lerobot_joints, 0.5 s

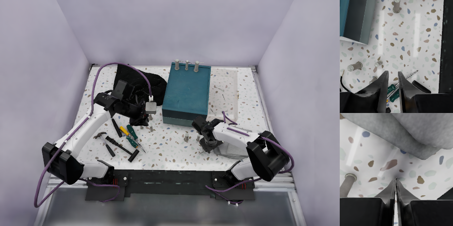R joints 39 81 40 -52 13 98, 152 -185 19, 10 -20 -97, -86 -51 2, 2. L joints -26 75 70 -59 39 52, 216 107 201, 3 -71 -70, -100 -5 1, 13. Camera -184 -15 979, 50 2 -87, 2 -100 -1
{"right_j1.pos": 39.0, "right_j2.pos": 80.7, "right_j3.pos": 39.9, "right_j4.pos": -52.2, "right_j5.pos": 12.6, "right_j6.pos": 98.4, "right_grip.pos": 3, "left_j1.pos": -25.9, "left_j2.pos": 75.3, "left_j3.pos": 69.9, "left_j4.pos": -58.6, "left_j5.pos": 38.7, "left_j6.pos": 51.6, "left_grip.pos": 15}

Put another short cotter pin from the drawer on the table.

{"right_j1.pos": 39.0, "right_j2.pos": 81.4, "right_j3.pos": 39.5, "right_j4.pos": -50.2, "right_j5.pos": 12.6, "right_j6.pos": 98.3, "right_grip.pos": 0, "left_j1.pos": -25.9, "left_j2.pos": 75.3, "left_j3.pos": 69.9, "left_j4.pos": -58.6, "left_j5.pos": 38.7, "left_j6.pos": 51.6, "left_grip.pos": 15}
